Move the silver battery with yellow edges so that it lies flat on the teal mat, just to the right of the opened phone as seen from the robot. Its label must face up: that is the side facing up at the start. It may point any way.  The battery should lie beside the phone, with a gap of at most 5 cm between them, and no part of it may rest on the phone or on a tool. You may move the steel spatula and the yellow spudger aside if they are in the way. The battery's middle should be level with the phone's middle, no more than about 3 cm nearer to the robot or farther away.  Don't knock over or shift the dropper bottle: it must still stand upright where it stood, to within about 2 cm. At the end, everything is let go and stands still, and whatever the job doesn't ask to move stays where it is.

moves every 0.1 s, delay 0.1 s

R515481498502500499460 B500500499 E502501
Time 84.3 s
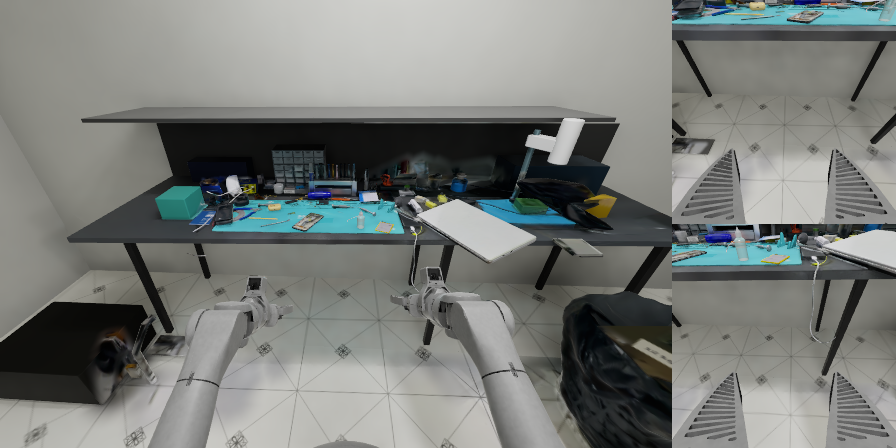C529 R558659409497565576600502502119e551601263 L446665406500567574600501499119e436601261 E500530

R530463495504500498460
R524475495503500498472
R508495496
R500503497
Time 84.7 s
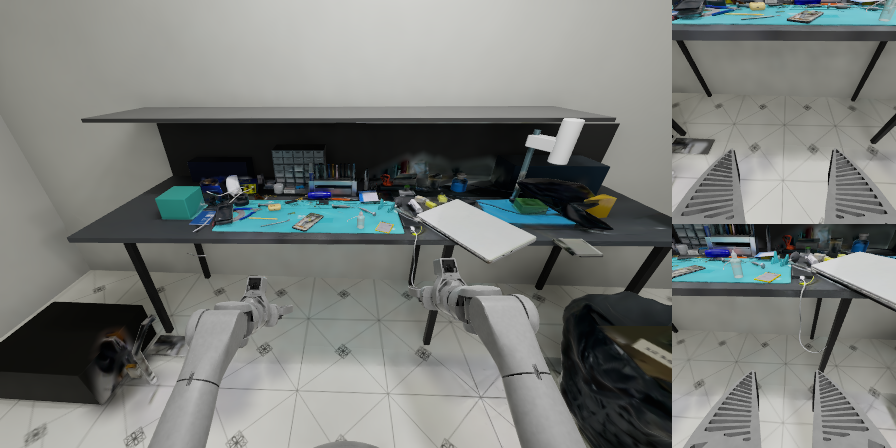C529 R566649409499562579600499502074e555602261 L446665406500567574600501499119e436601261 E500530

R499501499
R499501499
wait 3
R510496503500503500500e499499504
R539484510501511499500e497497512
R576467517503521498500e494493523
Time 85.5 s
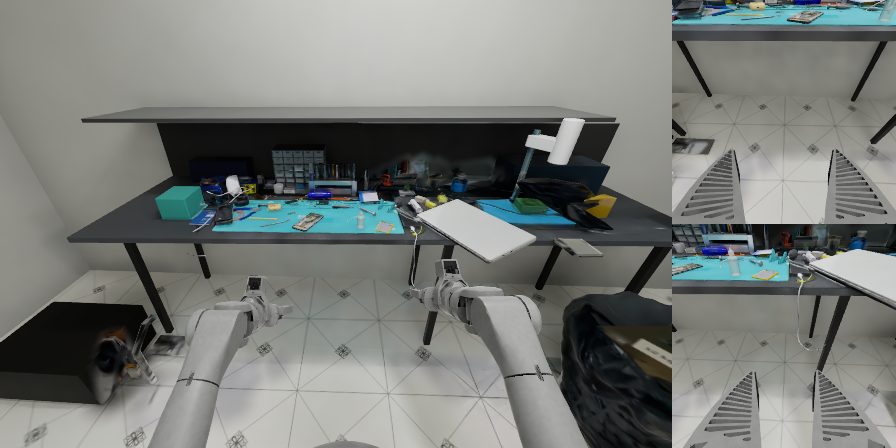C529 R570649408502562578600499498074e555601262 L446664406500567574600501499119e436601261 E500530

R601456514505528498500e492489531
R612455502504532499500e491486535
R610461486502534501500e492484538
R597468474501533503500e492482536
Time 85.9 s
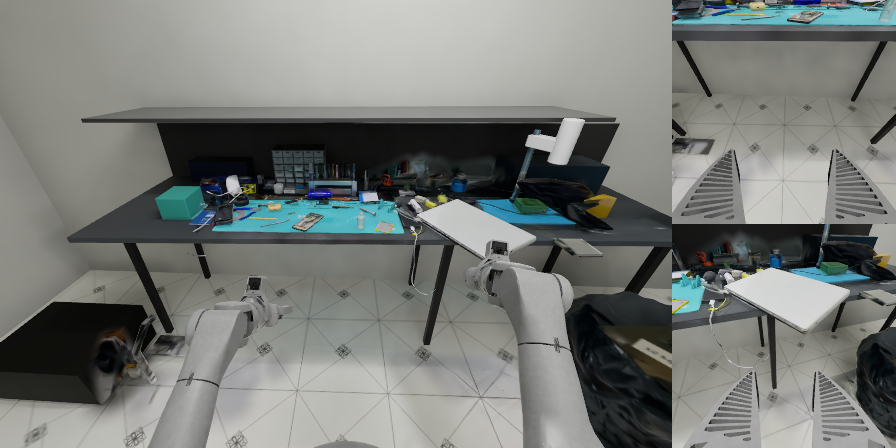C529 R612635409536559573591497458074e553597273 L446664406500567574600501499119e436601261 E500530

R577478468499528503500e493483532
R553487470499521503500e494485525
R529493481499513503500e496490516
R510496493500505502500e498495508
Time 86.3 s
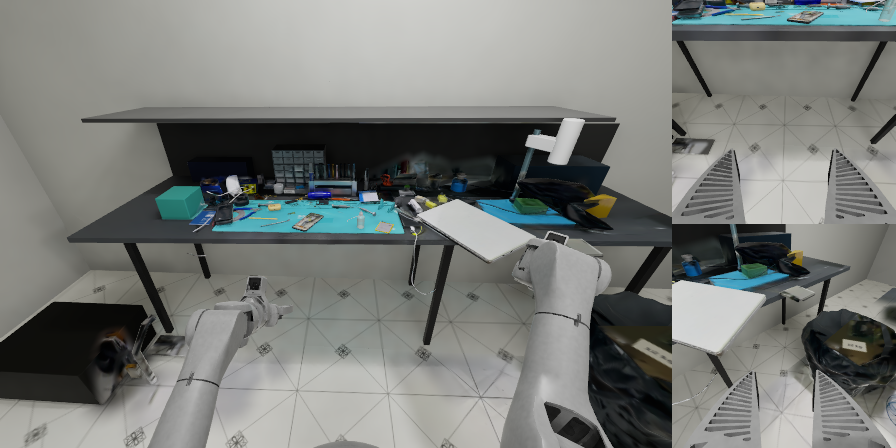C529 R642628396557562555570499429074e551592283 L446664406500567574600501499119e436601261 E500530

R501497501
hold
R502499499
R502498499
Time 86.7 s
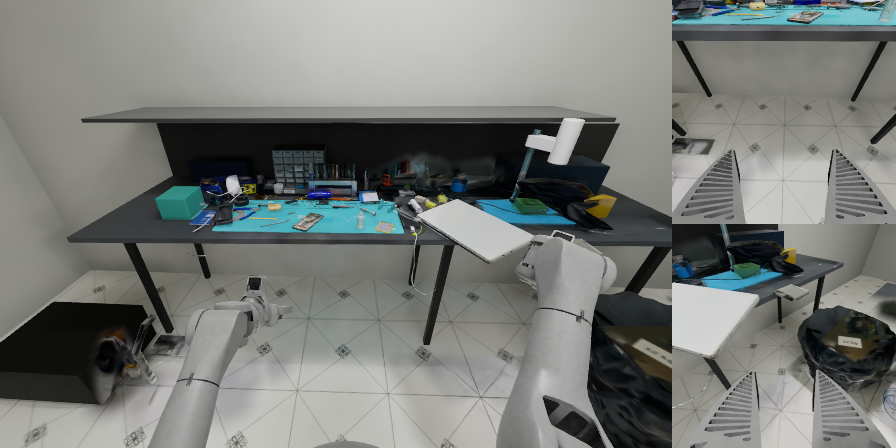C529 R643627395557562554568500427074e550591285 L446664406500567574600501499119e436601261 E500530

R502499499
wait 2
B504502504
B509504508
B513506511
B517508512
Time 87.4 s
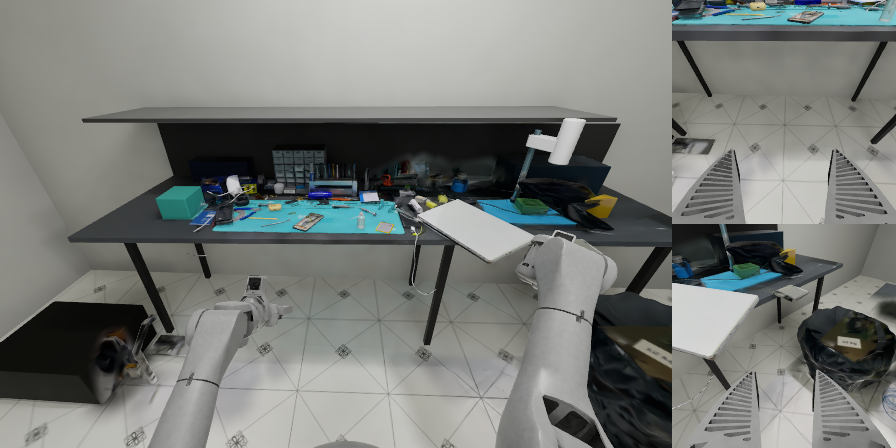C529 R643627394557562553568500427074e550591285 L446664406500567574600501499119e436601261 E500530

B520509513
B521509513
B521509513
B521509513
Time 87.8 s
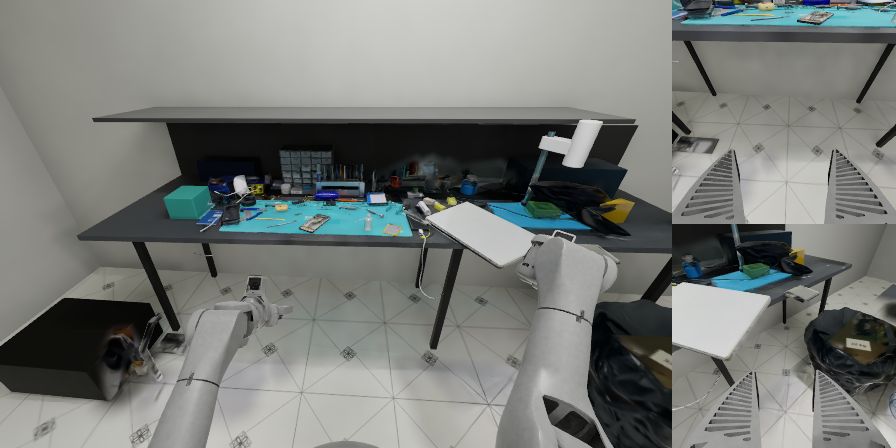C529 R643627394557562553568500427074e550591285 L446664406500567574600501499119e436601261 E500530

B521510513
B521510513
B521510513
B521510514
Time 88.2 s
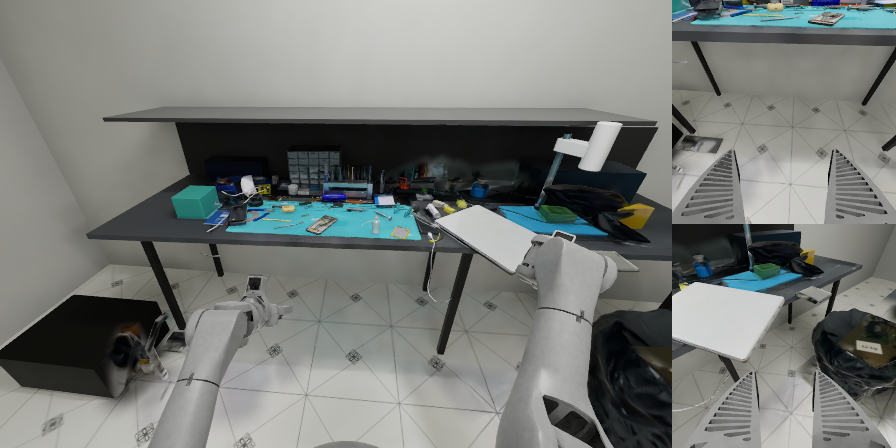C529 R643627394557562553568500427074e550591285 L446664406500567574600501499119e436601261 E500530

B521510513
B521510514
B521509513
B521509513
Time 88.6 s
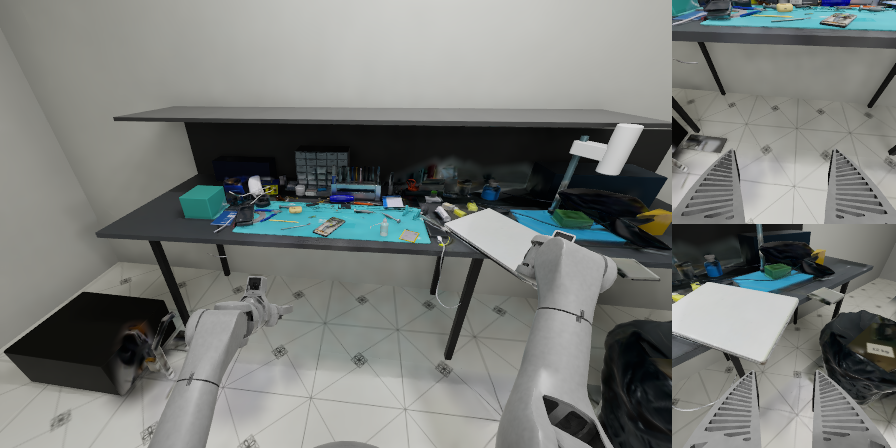C529 R643627395557562553568500427074e550591285 L446664406500567574600501499119e436601261 E500530

B521509513
B521509514
B521510514
B521510514
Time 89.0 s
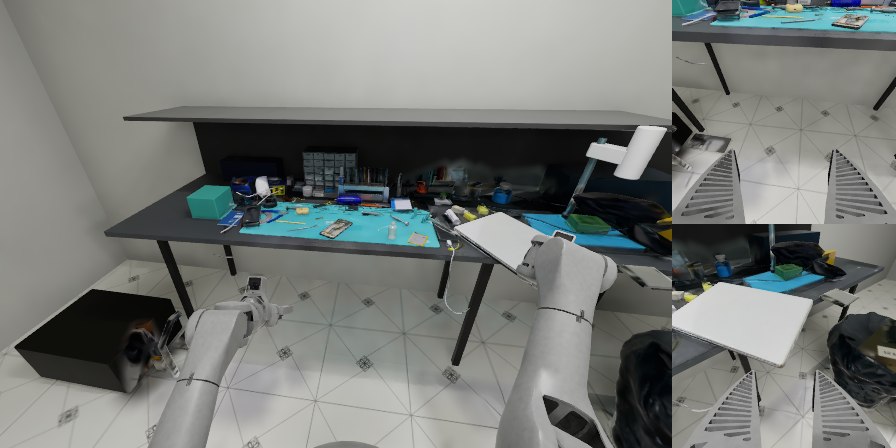C529 R643627395557562553568500427074e550591285 L446664406500567574600501499119e436601261 E500530

B521510514
B521510513
B521509513
B521509513
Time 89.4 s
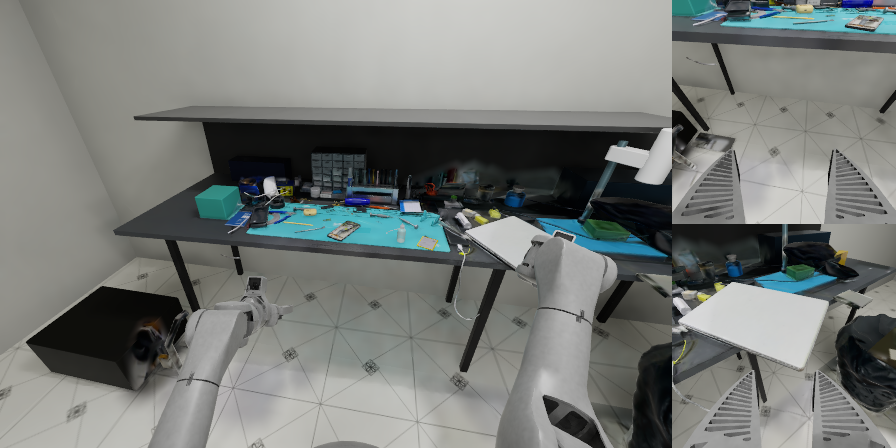C529 R643627395557562553568500427074e550591285 L446664406500567574600501499119e436601261 E500530

B521509513
B521509513
B521510513
B521510514
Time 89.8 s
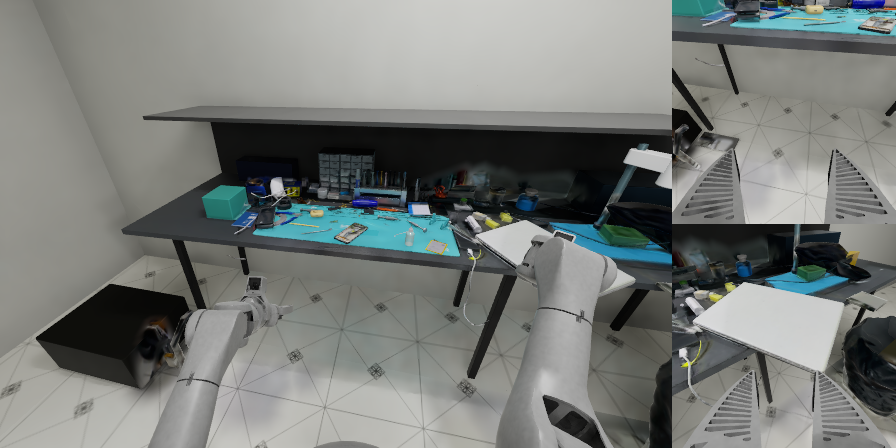C529 R643627395557562553568500427074e550591285 L446664406500567574600501499119e436601261 E500530

B521510514
B521510513
B521509513
B521509513
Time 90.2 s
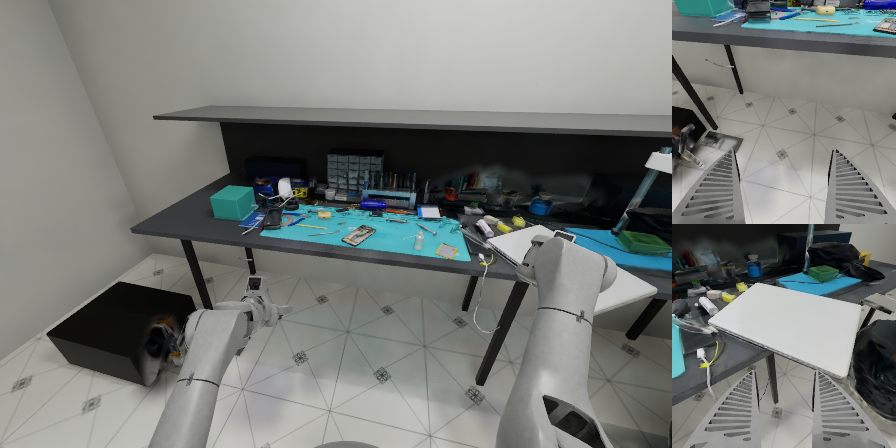C529 R643627395557562553568500427074e550591285 L446664406500567574600501499119e436601261 E500530

B521509514
B521509514
B521509513
B521509513
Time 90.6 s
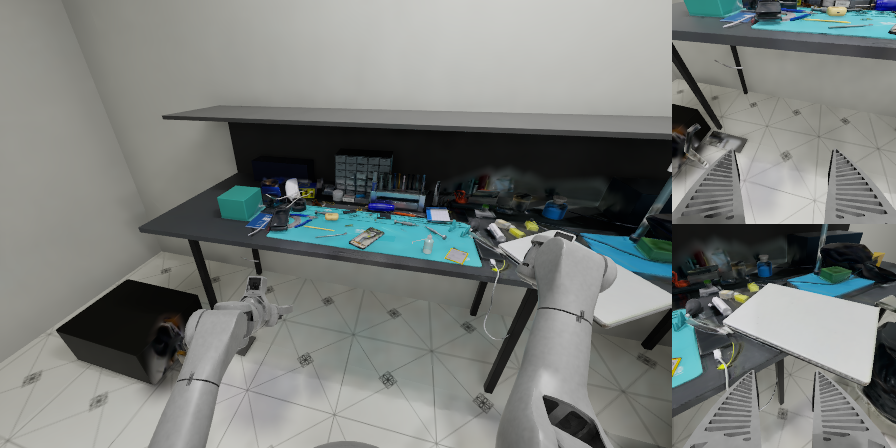C529 R643627395557562553568500427074e550591285 L446664406500567574600501499119e436601261 E500530

B521509513
B521509513
B521509513
B521510513
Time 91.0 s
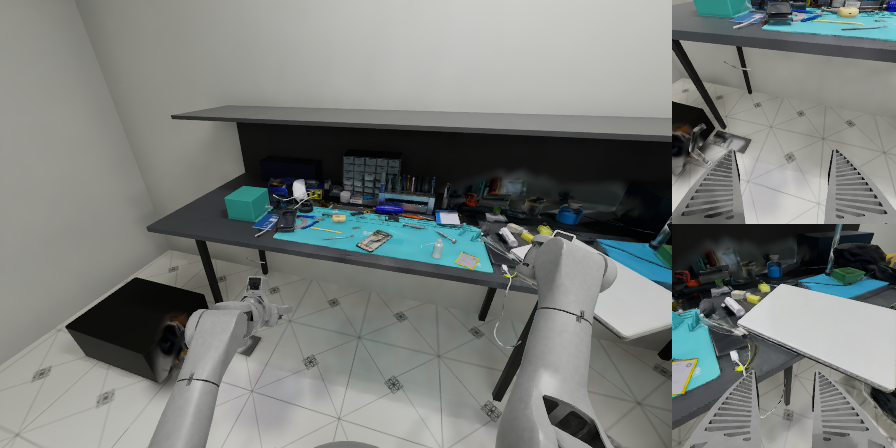C529 R643627395557562553568500427074e550591285 L446664406500567574600501499119e436601261 E500530

B521510513
B521510513
B521509513
B521509513
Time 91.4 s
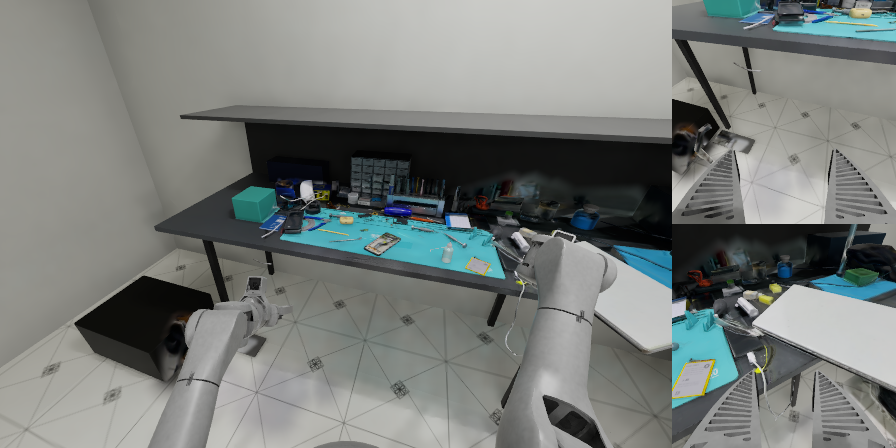C529 R643627395557562553568500427074e550591285 L446664406500567574600501499119e436601261 E500530

B521509514
B521509514
B522509514
B522509513
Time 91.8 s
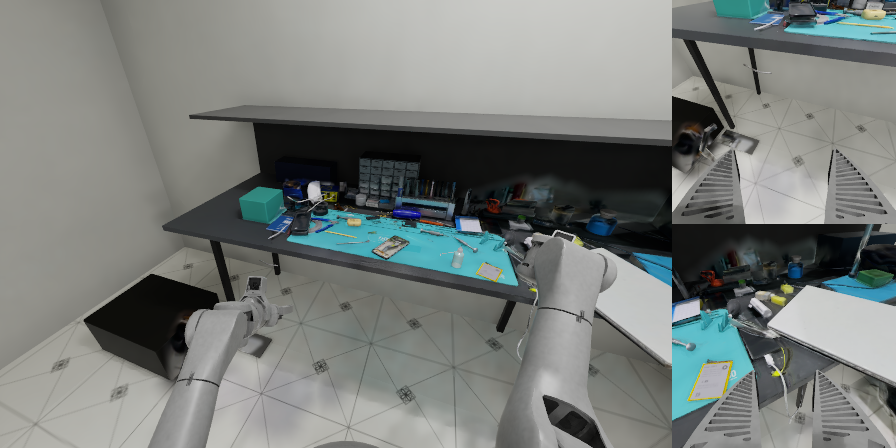C529 R643627395557562553568500427074e550591285 L446664406500567574600501499119e436601261 E500530

B522509513
B521509513
B521509513
B521509513
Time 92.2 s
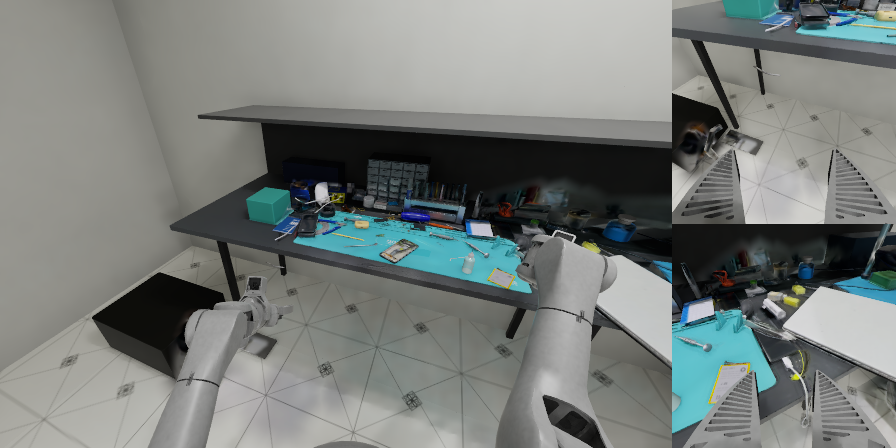C529 R643627395557562553568500427074e550591285 L446664406500567574600501499119e436601261 E500530

B521509513
B521509513
B522509513
B522509513
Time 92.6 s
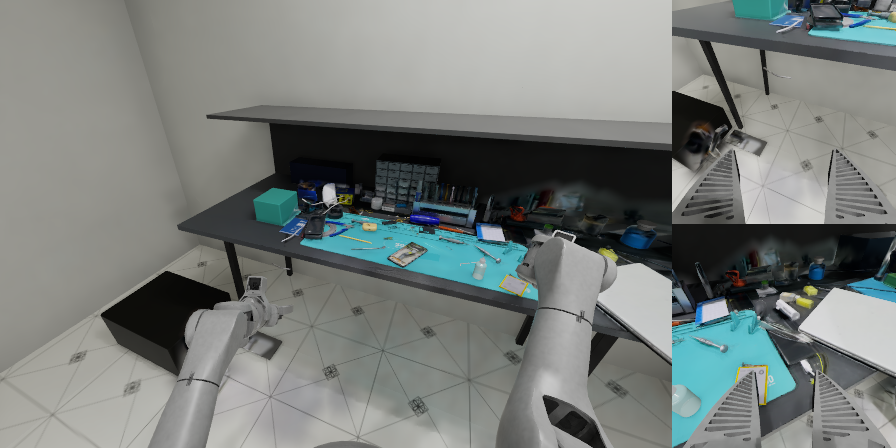C529 R643627395557562553568500427074e550591285 L446664406500567574600501499119e436601261 E500530

B522509513
B521509513
B521509514
B516507510
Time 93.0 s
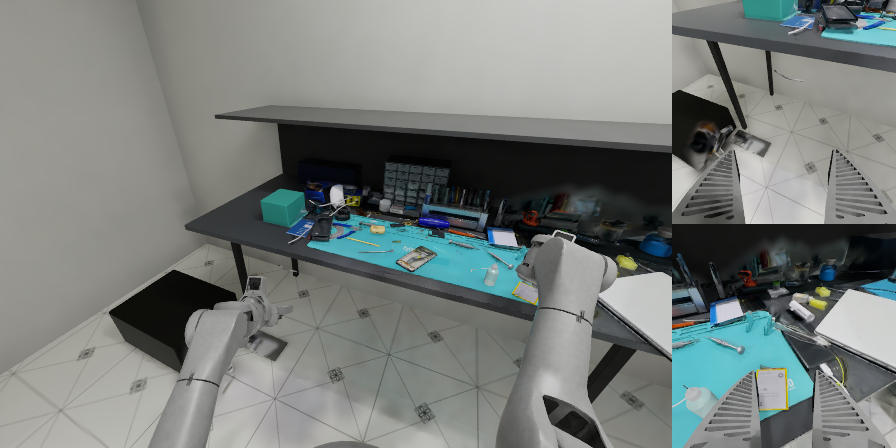C529 R643627395557562553568500427074e550591285 L446664406500567574600501499119e436601261 E500530

B512505506
B508503503
B505502501
hold
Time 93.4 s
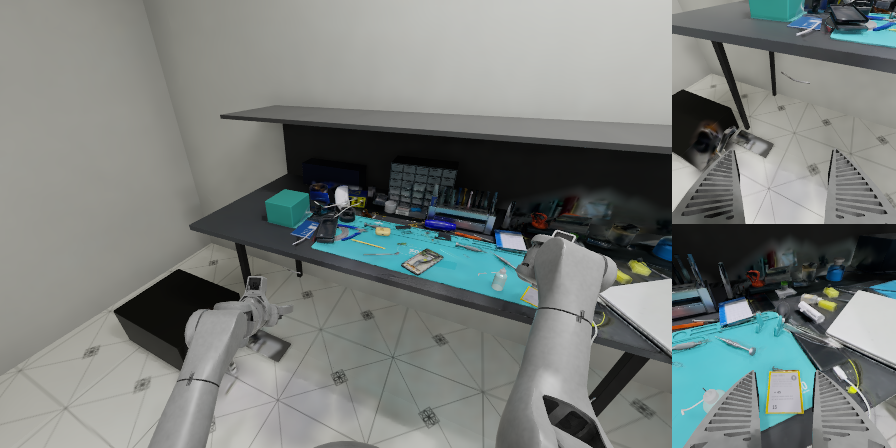C529 R643627395557562553568500427074e551591285 L446664406500567574600501499119e436601261 E500530

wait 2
R503508503498500501500e504497507
R511525509494500505500e514490519
R518536511492500508500e523484528
R513529510494500507500e521485524
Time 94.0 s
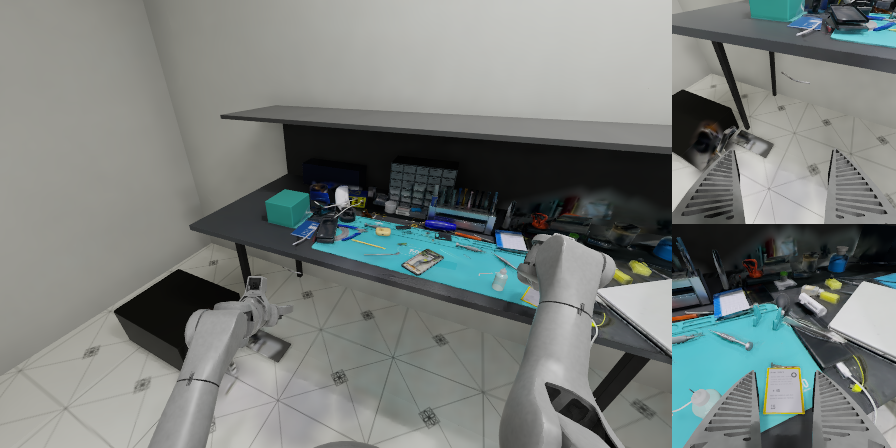C529 R646634396555567550568499427074e553589289 L446664406500567574600501499119e436601261 E500530

R505513506498500503500e510493511
R501502502
hold
hold
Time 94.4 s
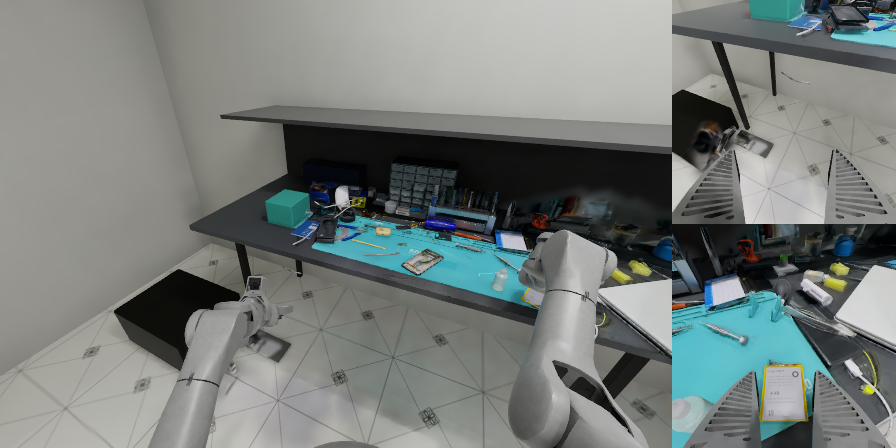C529 R648639398552571548568499427074e557586294 L446664406500567574600501499119e436601261 E500530

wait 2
R501507500499500501500
R501514501
R501513502
R501510502
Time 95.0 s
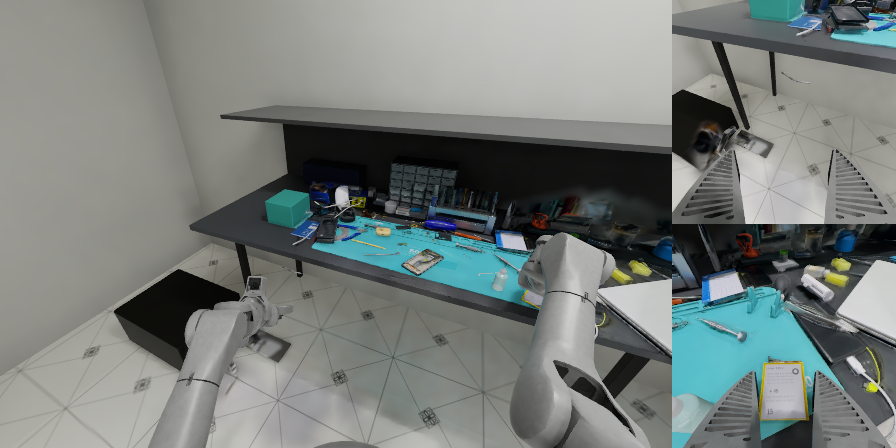C529 R648642398551572547568499427074e558586294 L446664406500567574600501499119e436601261 E500530

R500509499
R499507498
R499505498499500501495
R499503499499499501495
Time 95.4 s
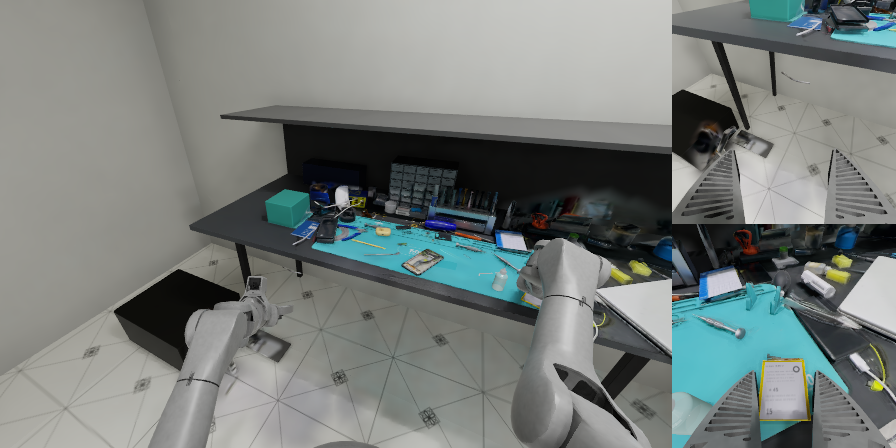C529 R648645398551572547568499427072e558586293 L446664406500567574600501499119e436601261 E500530

R499501500500499500490
R499501500500500500490
R499501500500500500490
R499501501500500500490
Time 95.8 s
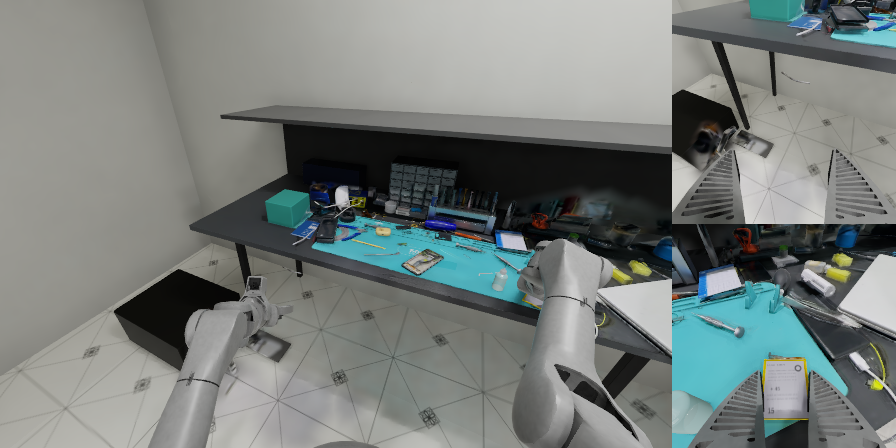C529 R648645398551572547568500427060e558587293 L446664406500567574600501499119e436601261 E500530

R499501501500500500495
R499501501500500500495
R498477501501500499495
R499453501501500498505
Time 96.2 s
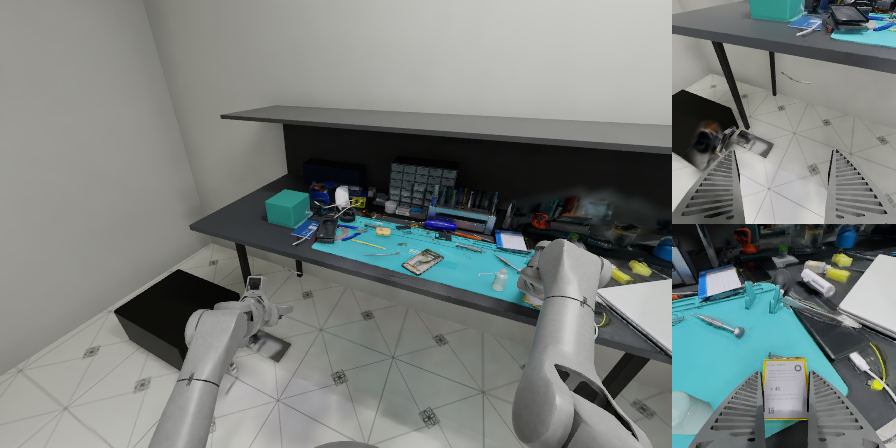C529 R648645398551572547568500427059e558587293 L446664406500567574600501499119e436601261 E500530

R499461502
R499484502
hold
hold
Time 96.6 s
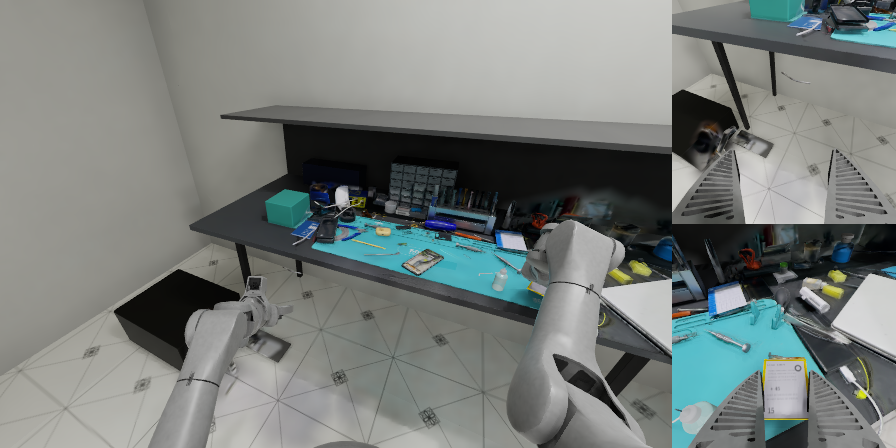C529 R648634398552571548568499427059e557585295 L446664406500567574600501499119e436601261 E500530

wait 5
R490481501503499497500
R480462502506499495500
R471461505506499495500
R467466508505499495500
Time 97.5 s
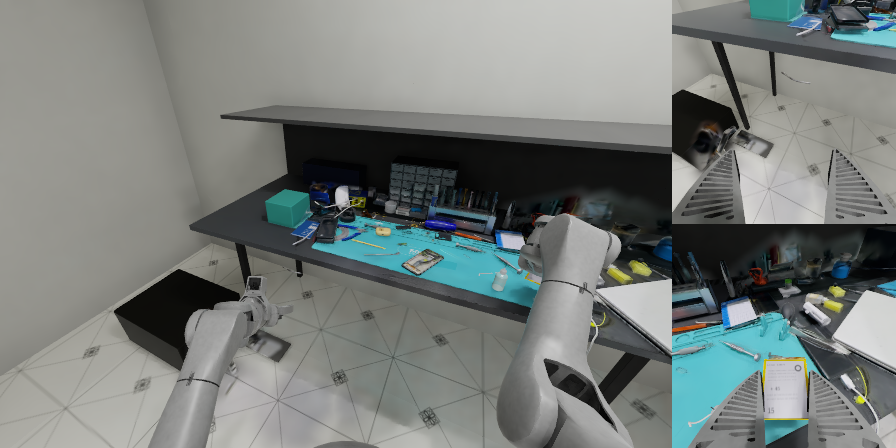C529 R644625400554566551569500427059e554586293 L446664406500567574600501499119e436601261 E500530

R466477512504499496500
R469485514503499497500
R472490514502499498500e492501495
R472496516502498499500e495500497
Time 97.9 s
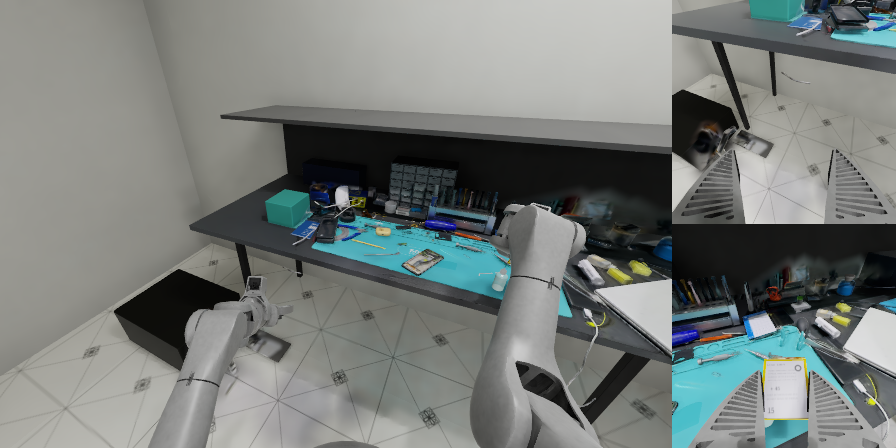C529 R630613405558559556570499429059e544585291 L446664406500567574600501499119e436601261 E500530

R473503518
R473506519500498500500
R473508521
R474511522499498501500
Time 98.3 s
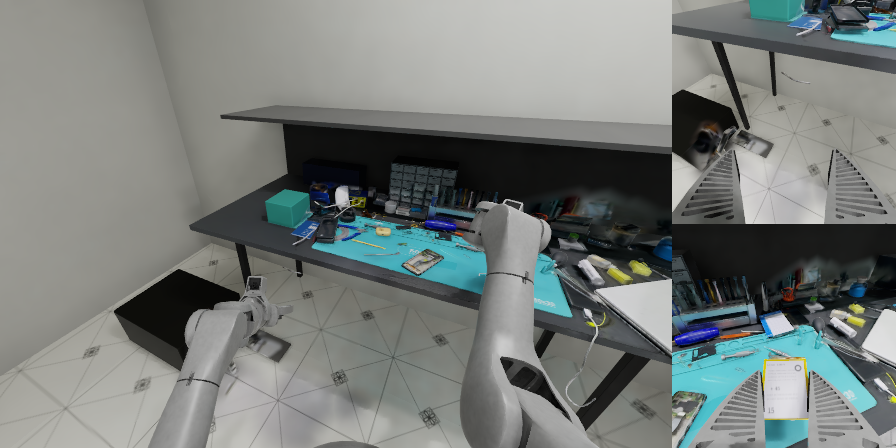C529 R619614412557559558572499431059e541584291 L446664406500567574600501499119e436601261 E500530

R474513521499498502500
R478515521499498502500
R479520521498499503500e503493510
R480521520498499503500e504492511
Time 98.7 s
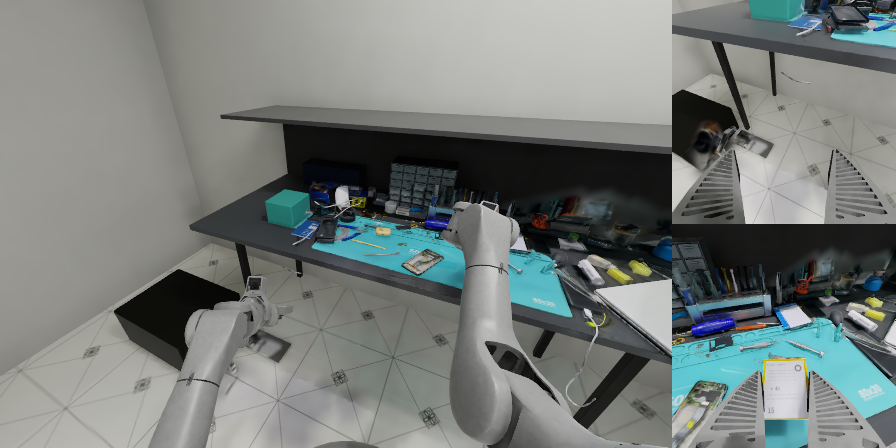C529 R609620420553562558574499433059e539580294 L446664406500567574600501499119e436601261 E500530

R485523519498499503500
R486527518497498503500
R487528516497499504500
R491528513497500504500
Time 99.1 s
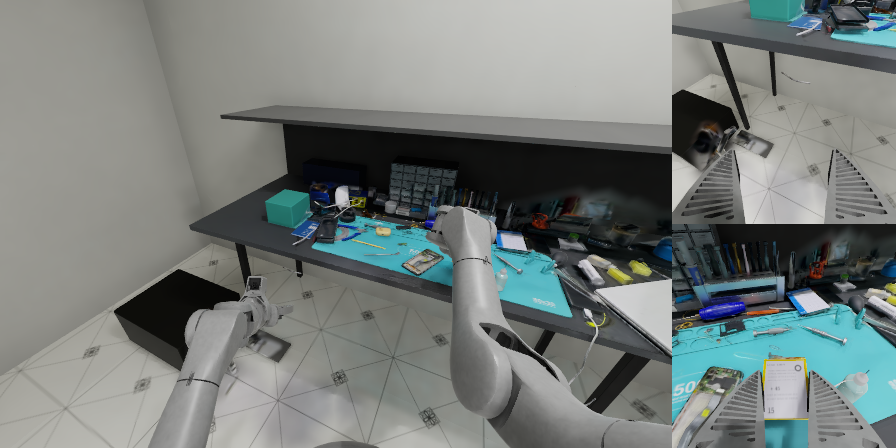C529 R602631427550566556575498434059e541576299 L446664406500567574600501499119e436601261 E500530

R494530512496500505500
R498524508497500504500
R501514506498500503500
R501511503
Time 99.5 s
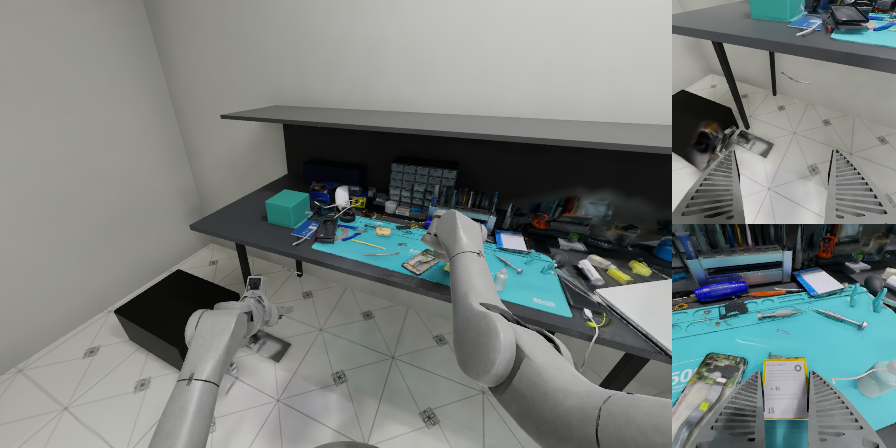C529 R600641430547571552576498435059e543572304 L446664406500567574600501499119e436601261 E500530

R501510502
R500509501
R500508499
R500505499500500501514
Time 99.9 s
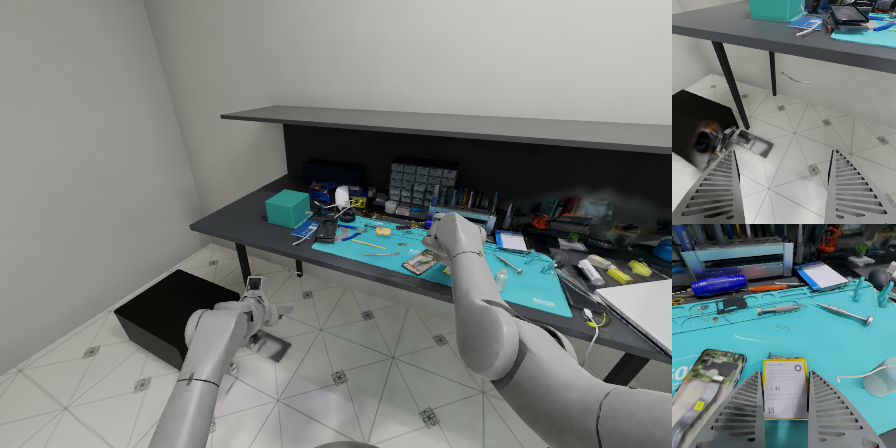C529 R600644430546572552576499435059e544571305 L446664406500567574600501499119e436601261 E500530

R500504499500500501514
R500503500500500501510
R500503500
R499503499
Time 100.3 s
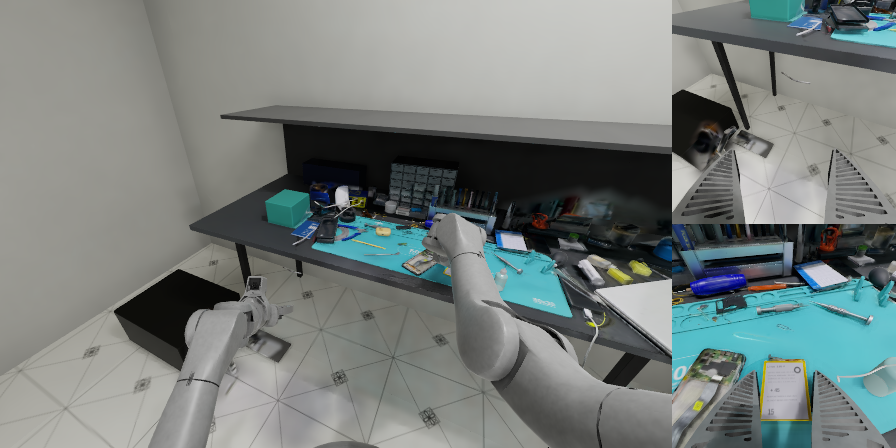C529 R600644430546572552576499435071e544571305 L446664406500567574600501499119e436601261 E500530

R499503500
R500503499
R500485499502500499500
R500467500505501496500
R487463487506500494500e484524472
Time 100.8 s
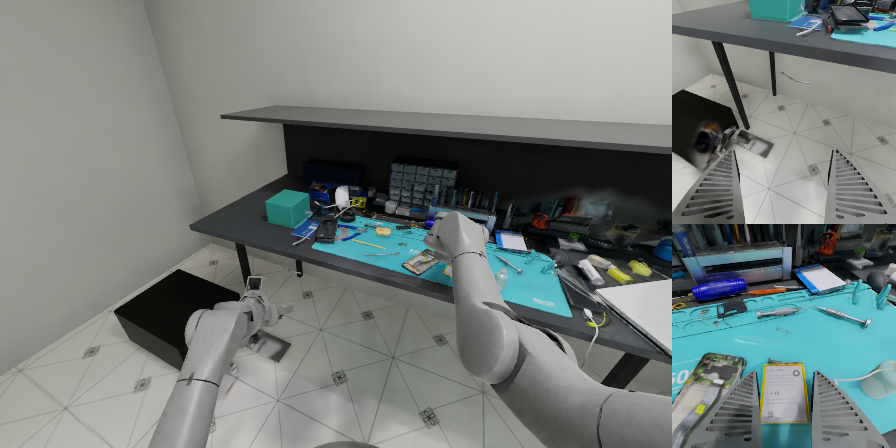C529 R601642430546571553576500435071e544572305 L446664406500567574600501499119e436601261 E500530

R477468472507500494500e478532458
R484489476503500497500
R494503488
R500502497
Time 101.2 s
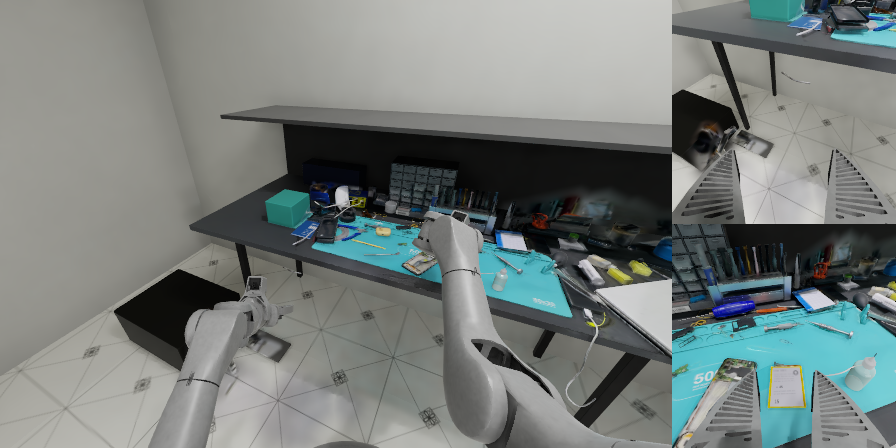C529 R595629425550564559576500435071e537580294 L446664406500567574600501499119e436601261 E500530

R501501498
R501501498
R501500498
hold
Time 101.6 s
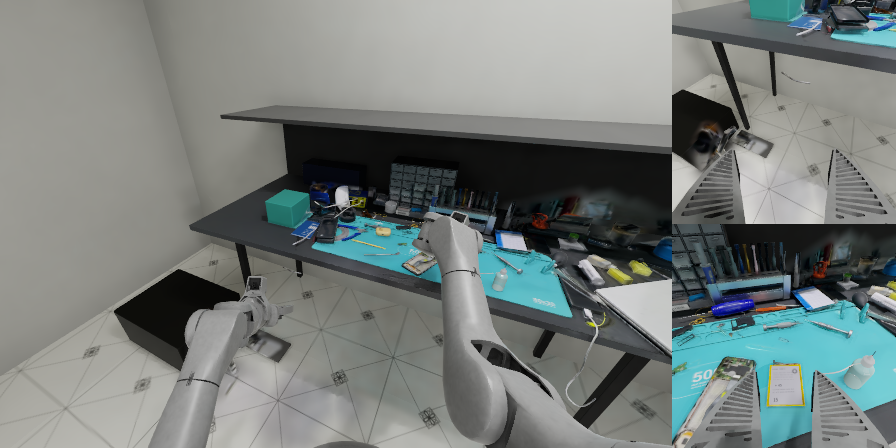C529 R595630424551564558576500435071e537580293 L446664406500567574600501499119e436601261 E500530

hold
hold
hold
hold
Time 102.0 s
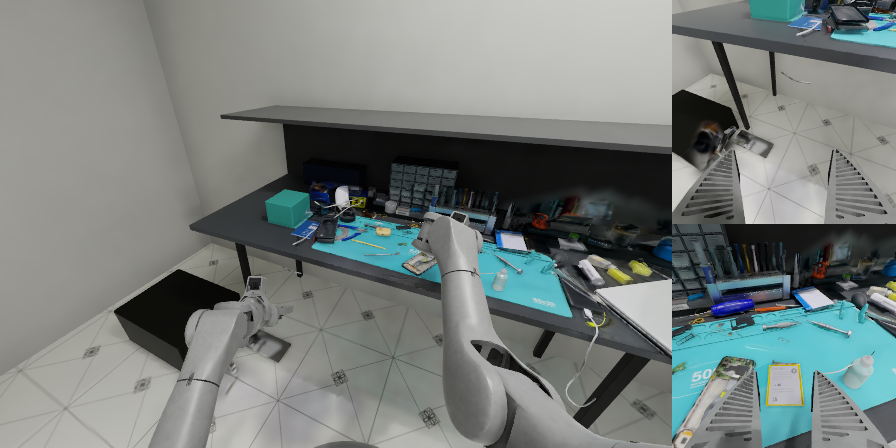C529 R595630424551564558576500434071e537580293 L446664406500567574600501499119e436601261 E500530

hold
hold
hold
hold
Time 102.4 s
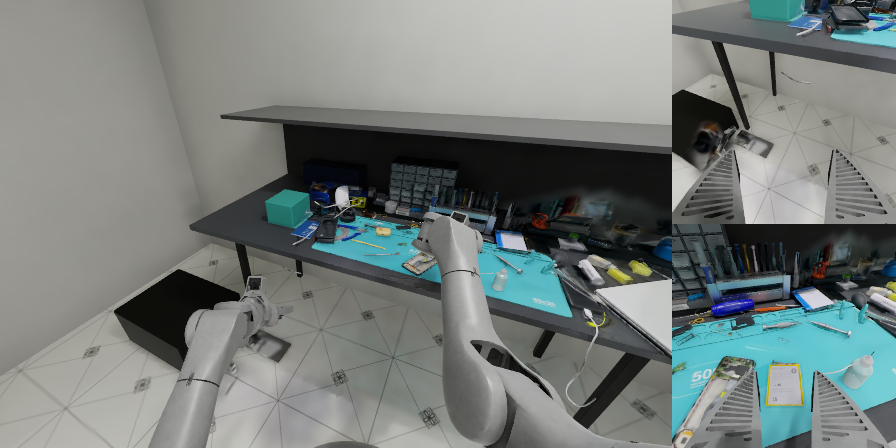C529 R595630424551564558576499434071e537580293 L446664406500567574600501499119e436601261 E500530

hold
hold
hold
hold
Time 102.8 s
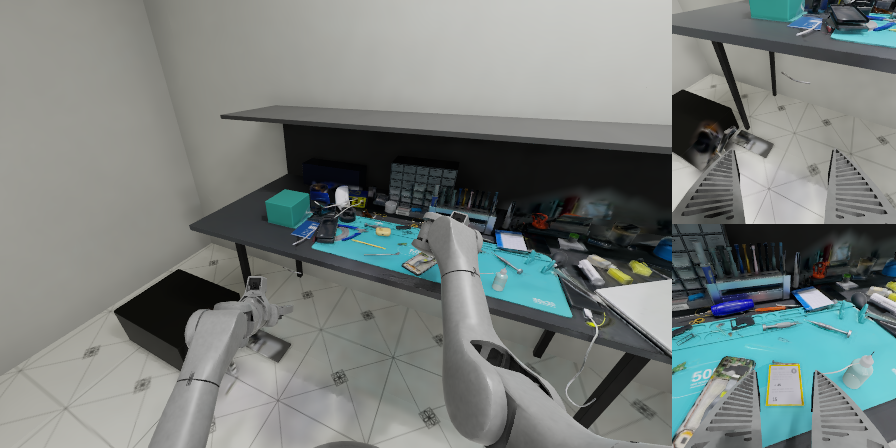C529 R595630424551564558576499434071e537580293 L446664406500567574600501499119e436601261 E500530

done
